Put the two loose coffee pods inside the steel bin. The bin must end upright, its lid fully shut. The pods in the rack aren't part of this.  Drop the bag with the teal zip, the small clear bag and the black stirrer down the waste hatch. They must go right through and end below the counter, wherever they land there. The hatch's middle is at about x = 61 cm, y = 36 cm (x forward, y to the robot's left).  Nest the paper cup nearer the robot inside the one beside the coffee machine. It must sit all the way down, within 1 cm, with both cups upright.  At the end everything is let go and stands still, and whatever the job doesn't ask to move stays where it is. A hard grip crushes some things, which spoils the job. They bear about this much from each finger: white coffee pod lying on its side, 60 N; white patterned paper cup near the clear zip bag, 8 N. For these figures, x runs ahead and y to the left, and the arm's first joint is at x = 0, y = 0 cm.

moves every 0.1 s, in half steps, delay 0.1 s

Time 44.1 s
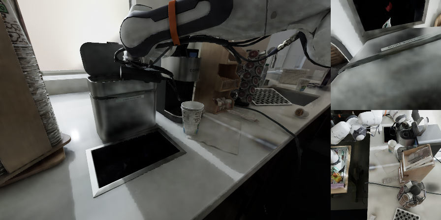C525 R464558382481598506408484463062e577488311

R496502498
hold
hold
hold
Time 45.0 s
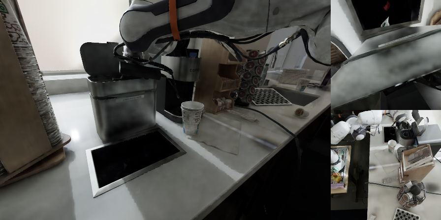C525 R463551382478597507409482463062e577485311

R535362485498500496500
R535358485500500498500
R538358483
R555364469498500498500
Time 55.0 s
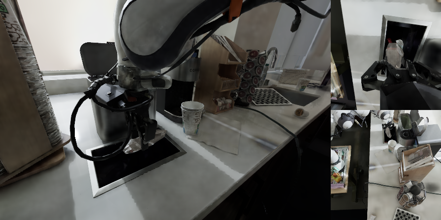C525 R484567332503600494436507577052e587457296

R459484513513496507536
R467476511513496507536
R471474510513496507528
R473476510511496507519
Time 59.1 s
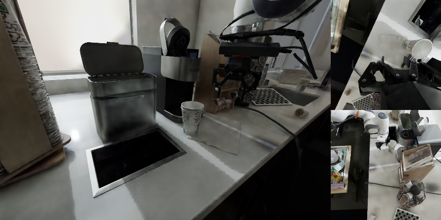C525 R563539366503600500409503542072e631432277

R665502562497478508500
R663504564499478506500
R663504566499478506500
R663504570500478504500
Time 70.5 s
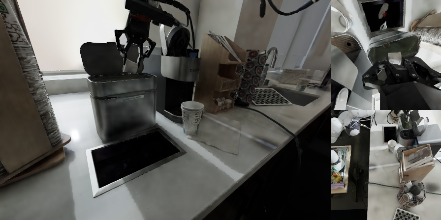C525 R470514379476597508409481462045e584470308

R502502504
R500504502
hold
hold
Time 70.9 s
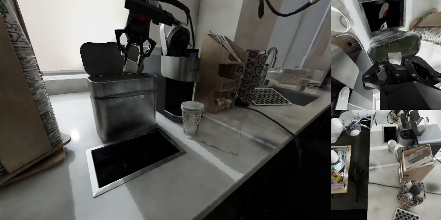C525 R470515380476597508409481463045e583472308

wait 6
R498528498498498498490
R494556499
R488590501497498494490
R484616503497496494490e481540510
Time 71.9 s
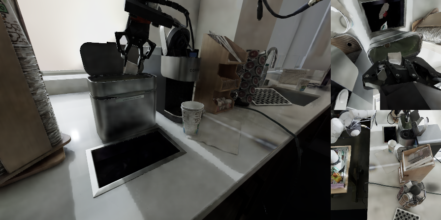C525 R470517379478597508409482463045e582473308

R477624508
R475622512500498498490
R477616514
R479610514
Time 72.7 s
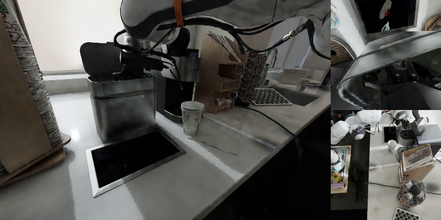C525 R465551380481598503408483464045e578485311

R491548511506498501490
R491542511506498501490
R491528511506498503490
R493516513508498503490
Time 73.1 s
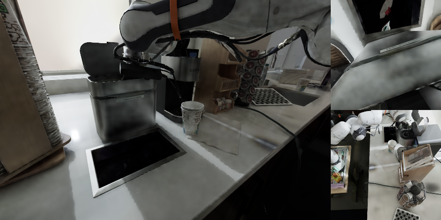C525 R465557380482598503408484464045e577487311

R493508513508498503490
R495504512506498503490
R495506510506498503518
R497506510506498503518
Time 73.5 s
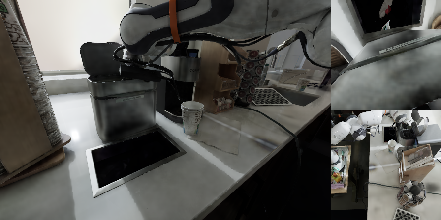C525 R464557380481598504408484464045e577488311

R497508508504498500518
R502508504502498500511
R502504502
hold
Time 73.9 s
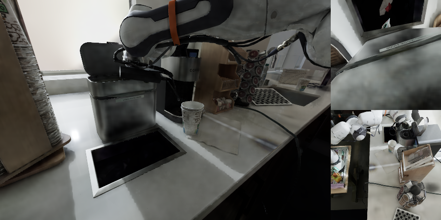C525 R464558381480598506409484463063e577488311

hold
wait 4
R504472496
R508446497
R514414495
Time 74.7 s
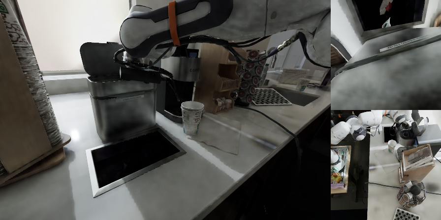C525 R464557382480598506409483462063e577487311

R521390490
R527378486
R529376484
R529372484496500498500
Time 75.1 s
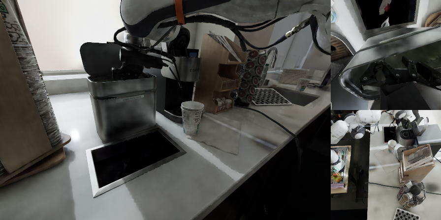C525 R465540382479597508409483462063e579481310

R527372484498500500500e517454487
R525366486500498504460
R525358488502496504460
R522350496518480502460
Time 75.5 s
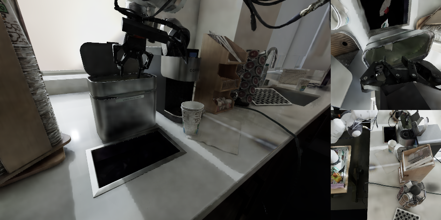C525 R468521381477597511410483461050e582473308

R518344504532462499460e518448473
R501360532546460502461
R485378555556462507471
R464412587559472517481
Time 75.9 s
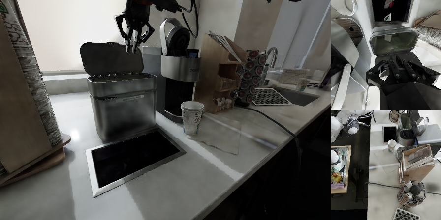C525 R468500384471593523417488445015e584467305

R453442608560480525491
R452470610554486527500
R455484603550490526500
R465506579535494517500
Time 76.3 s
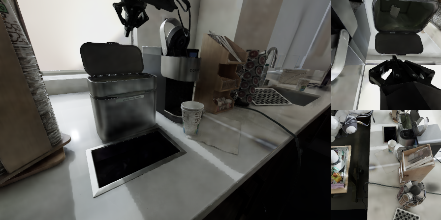C525 R460488401455575548425497434000e586465305

R469526560523496512500
R475546540512496505500
R475556530506498503500
R482554525
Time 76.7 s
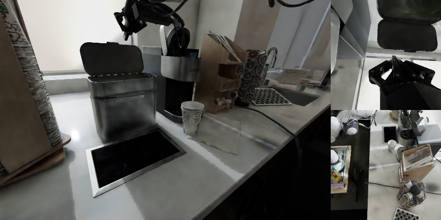C525 R458492408451569553426500433000e585467307

R484544521
R487526517
R491512513
R491502511
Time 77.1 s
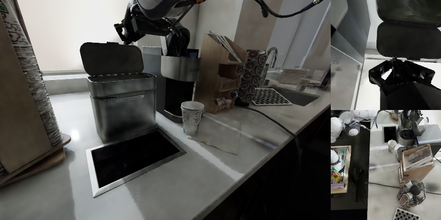C525 R456499409451569553426500432000e584470308

R493496511
R493496511
R493496511
R493498509
R493502507
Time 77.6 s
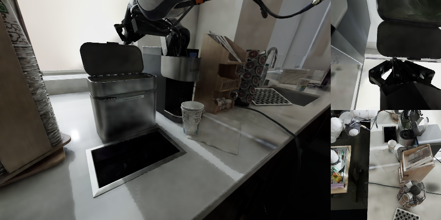C525 R456499410451569554426500432000e584471308

R494502505
R496502502
hold
hold
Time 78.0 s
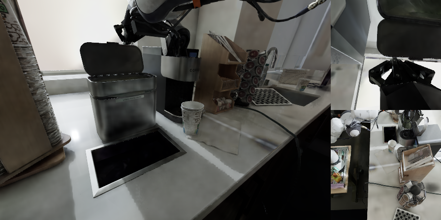C525 R455499411451568554426500432000e583473309

R500498496
hold
hold
hold
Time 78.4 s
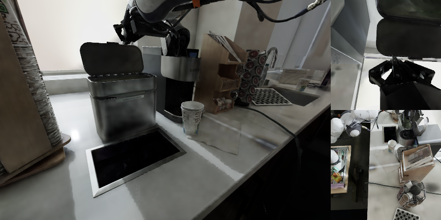C525 R455499411450568554426500432001e583473309

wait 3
R509506491494500496500
R515510483489500491500
R524512474485500487500
R529506466483500483500
R531500461481498482500
R534500455480498480500
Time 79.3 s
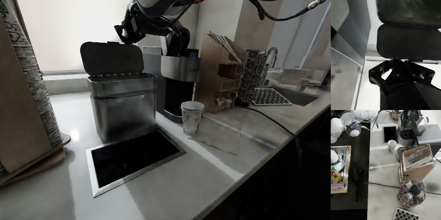C525 R458500408455574550425500433000e583472309

R536502451478496480500
R537502447477496482500
R537506443475494482500
R537508441475494482500
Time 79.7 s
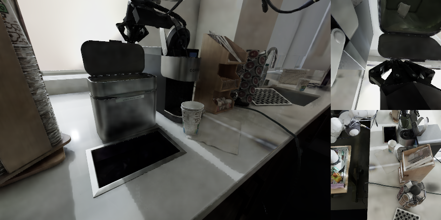C525 R462501404462581545425501434000e584470308

R539512437474494480500
R540514435474494480500
R540510431473492482540
R540506427475492484540
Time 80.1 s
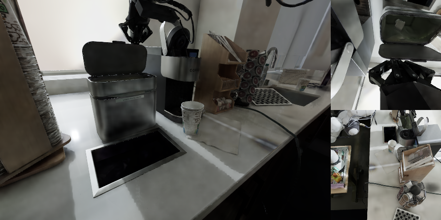C525 R469503396472589535424502435003e585468306

R548496412479496486540
R557486398479500488540
R568482381481504488540
R581476368479506488540
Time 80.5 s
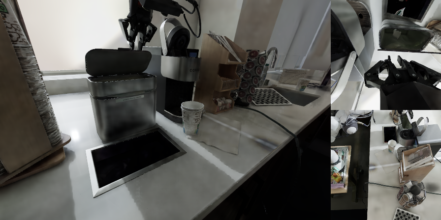C525 R472502389476592530424501435036e587463304

R586478367481508486540
R587482371481508488538
R575490394485508491529
R563498415487506493520
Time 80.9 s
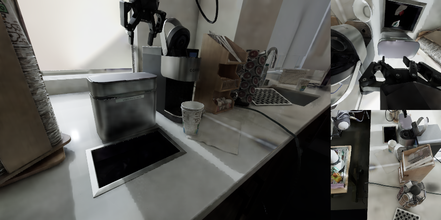C525 R480497374481595525422501437073e594452297

R547506440488504495510
R534512459490502497500
R525512470490502497500
R518510475492502499500
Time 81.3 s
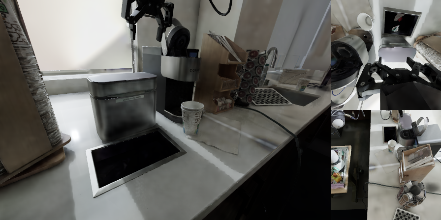C525 R485497368484596523421502438089e599447293

R516508477492502499500
R516506477492502499500
R514502481494500499500
R511500489
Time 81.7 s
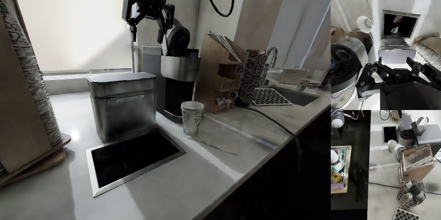C525 R486498366484596521421501439089e600446293

R507498493
R502500496
hold
hold
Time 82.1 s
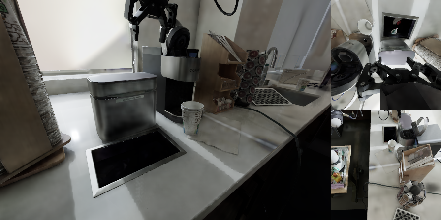C525 R487497365484597520420500439089e601445292

R498502502
R498500504
R498500504
R498500504
R496500504
R496500502
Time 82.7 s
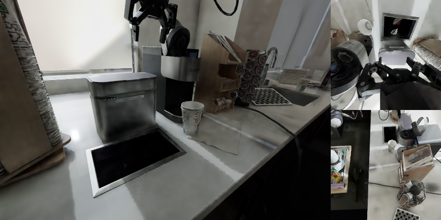C525 R488498365485597520421500439089e601445291

R496500502
R496500502
R496500502
R496500502
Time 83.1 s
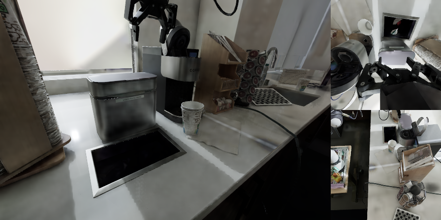C525 R488498365485597520421500439089e601445291

R496500502
R496500502
R496500502
R496500502
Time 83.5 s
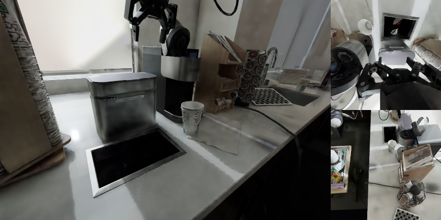C525 R488498365485597520421500439089e601445291

R496500502
R496500502
R496500502
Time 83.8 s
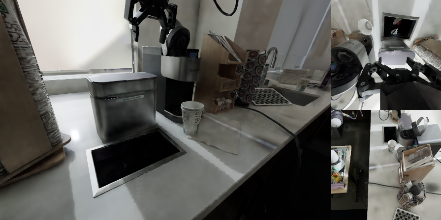C525 R487498365485597520421500439089e601445292

done
